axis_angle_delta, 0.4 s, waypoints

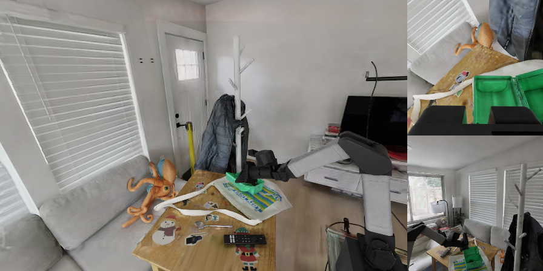R 509 -76 101, 89 -22 -41, -42 -76 -49, 3. Camera 282 579 621, 49 -79 -36, -86 -51 -6

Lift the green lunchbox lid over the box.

position: -1.7 -1.9 4.1; rotation: 0.91 -0.42 0.00 37.6; gripper: 0.0
